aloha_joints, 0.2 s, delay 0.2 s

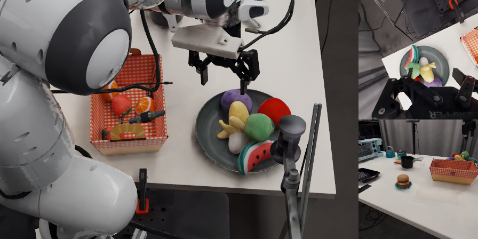R joints -18 -7 -17 -140 -17 122 4, 323 -278 229, -26 -8 -96, 43 88 -19, 88. Camera -388 -197 1107, 58 1 -81, 2 -100 0
[-0.308, -0.126, -0.294, -2.435, -0.303, 2.128, 0.064, 1.00]

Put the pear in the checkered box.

[-0.370, 0.133, -0.355, -2.279, -0.165, 2.254, 0.604, 1.00]
